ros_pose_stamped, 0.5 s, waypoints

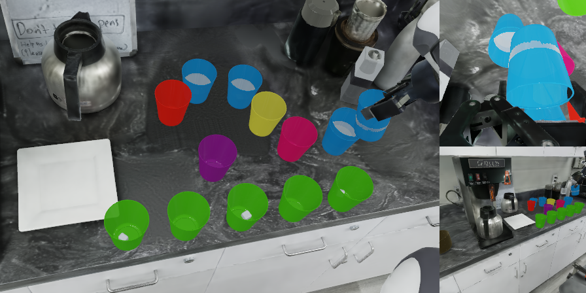R 603 -360 214, 33 21 -92, -51 86 1, 70. Camera 178 164 854, 49 -26 -83, -24 -96 15
pose: {position: {x: 0.6027, y: -0.3597, z: 0.2136}, orientation: {x: -0.259, y: 0.945, z: 0.059, w: 0.192}}
gripper: {position: 0.0697}

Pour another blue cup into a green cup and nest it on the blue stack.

pose: {position: {x: 0.6396, y: -0.3689, z: 0.1918}, orientation: {x: -0.187, y: 0.921, z: 0.071, w: 0.333}}
gripper: {position: 0.0306}
